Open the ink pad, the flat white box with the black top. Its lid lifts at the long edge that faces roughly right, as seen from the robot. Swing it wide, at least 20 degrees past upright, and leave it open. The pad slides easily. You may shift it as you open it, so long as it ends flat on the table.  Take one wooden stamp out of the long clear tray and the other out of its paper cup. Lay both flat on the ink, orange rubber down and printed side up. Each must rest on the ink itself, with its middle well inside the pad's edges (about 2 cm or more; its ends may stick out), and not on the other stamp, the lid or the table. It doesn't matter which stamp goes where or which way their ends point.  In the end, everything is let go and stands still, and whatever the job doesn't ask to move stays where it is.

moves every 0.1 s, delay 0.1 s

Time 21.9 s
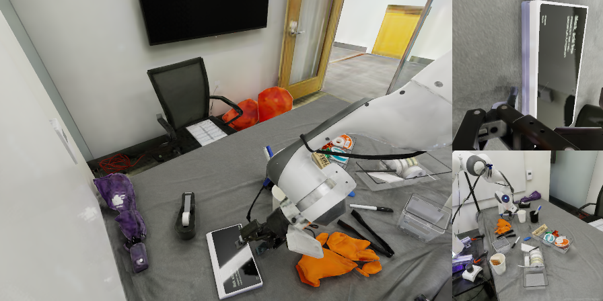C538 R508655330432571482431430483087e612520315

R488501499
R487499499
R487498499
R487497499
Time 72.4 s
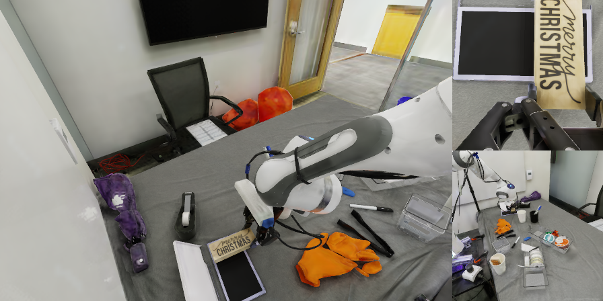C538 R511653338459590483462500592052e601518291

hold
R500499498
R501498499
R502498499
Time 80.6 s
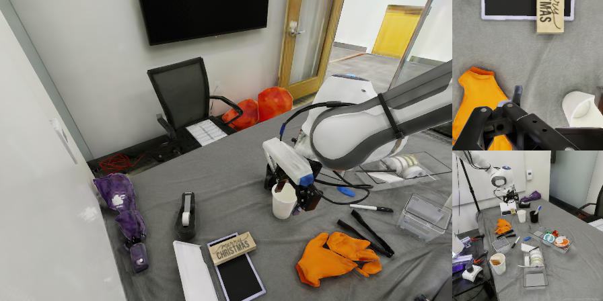C538 R540622346478597492463499593080e625493284

R593488497503500485500
R591486496502500486500
R589485496502500487500
R588484497502501487500
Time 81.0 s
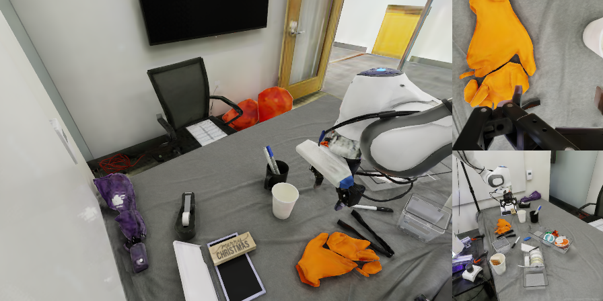C538 R569621350498600499463500593080e639486284

R587483498502501488500
R585483499502501488500
R585482501503501488500
R585482505503501488500
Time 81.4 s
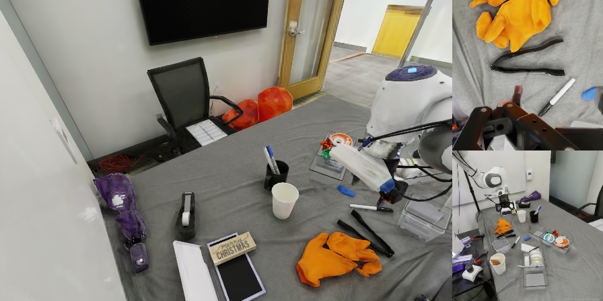C538 R601619351519598505464502593080e659482288

R586481507504501488500
R585481508504501488500
R585481508505501488500
R586483509505501488500
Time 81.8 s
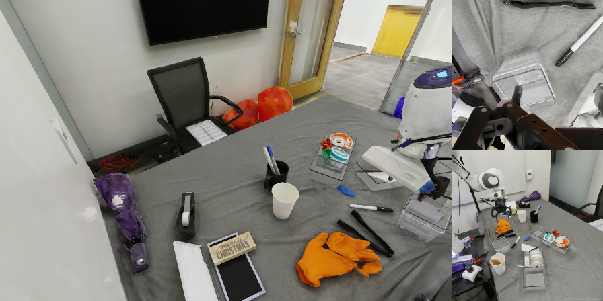C538 R625617354533594509465504593080e674481288

R587485509506501488500
R586489509505501489500
R585492509505502489500
R578494508504501491500
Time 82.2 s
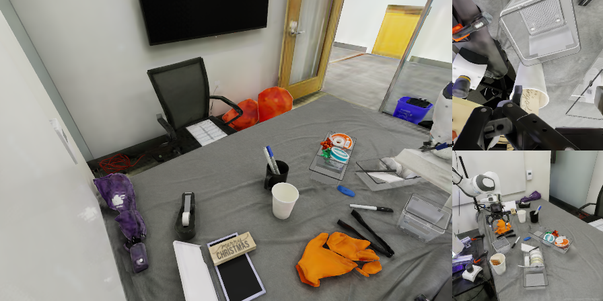C538 R655615357548587514466503594080e687482282

R572495508504501492500
R560495507503501493500
R552495507502501494500
R539495506501501496500
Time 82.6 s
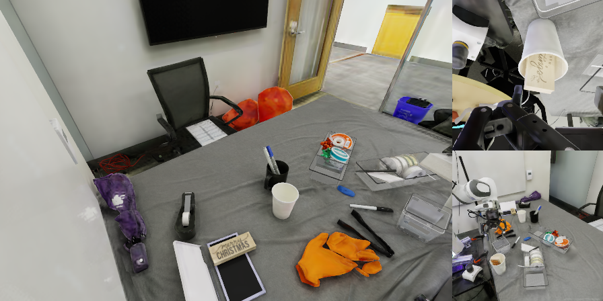C538 R672616359554582518466502594080e692483278

R530494506501501497500
R519494505
R513494504
R509494504
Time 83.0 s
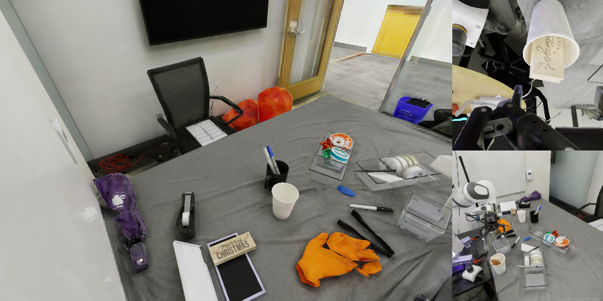C538 R679616360557580519466502594080e693483276

R508494504
R508494504
R508494504
R507494504
R505494504
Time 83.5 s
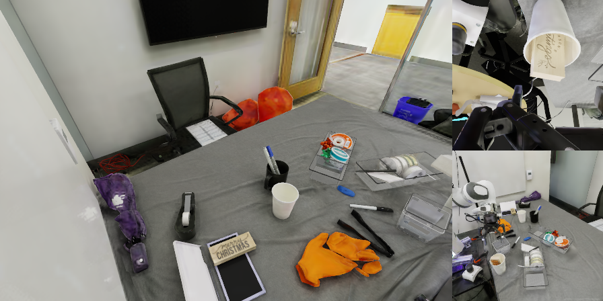C538 R680616360557580518467502594080e693484275

R503496503
R501497503
R501499502
hold
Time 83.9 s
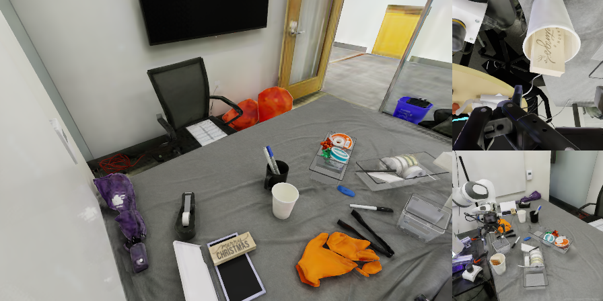C538 R681615360557580518467502594080e695484274

hold
hold
hold
R505510501500505499494
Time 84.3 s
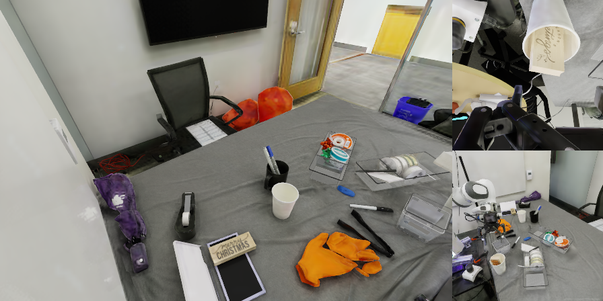C538 R681615361557580518467502594080e694484275

R510519503501510499494
R518534506503517499495
R521546509505521499500
R523547510504518497500
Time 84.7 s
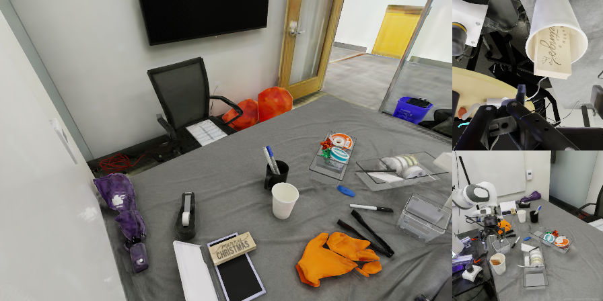C538 R686621361556582512478501598074e687483280

R523543511503513495500
R518533510503507495500
R513525509503504495500
R506516506502503497500
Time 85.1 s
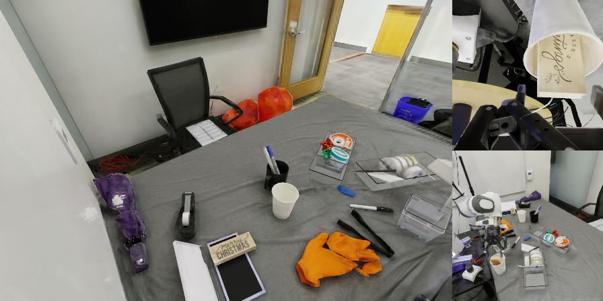C538 R692631362560580508487500599073e671482292

R501510505502502498500
R498506504502502500500
R495505502502502501500
R494505501502502501500
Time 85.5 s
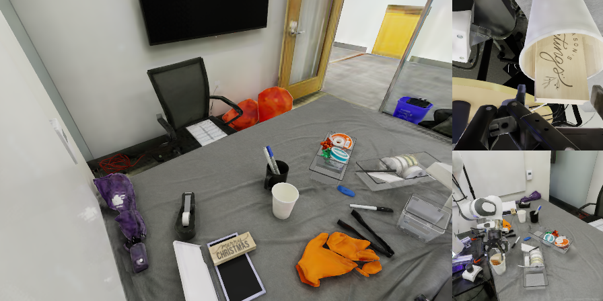C538 R694632363561578508487501599073e664483296

R494505500502502501500
R495504500
R497503500
R499502500
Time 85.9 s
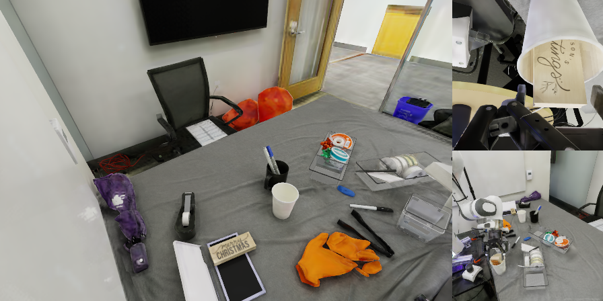C538 R693633363561579508488499599073e663483296

hold
hold
hold
hold
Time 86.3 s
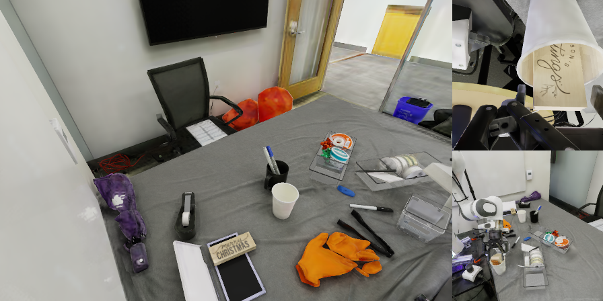C538 R693634364561579508488499599073e662484297

hold
hold
R499499500500500500460
R499499500500500500460
R499499500500500500460
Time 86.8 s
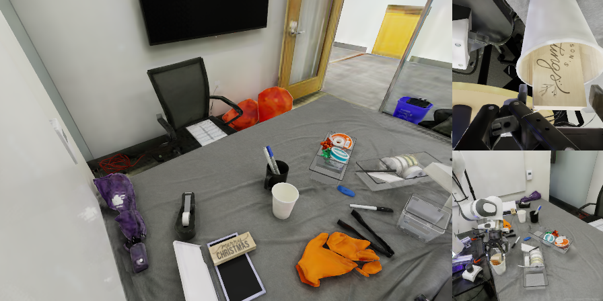C538 R693634364561579508488499599060e662484297

R499499499500500500460
R499499499500500500460
R499499499500500500460
R499499499500500500460
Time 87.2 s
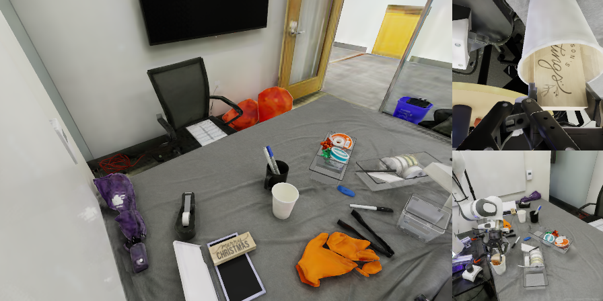C538 R693634364561579508488499599051e662484297

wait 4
R501489499
R503479499
R505456499
R506437499
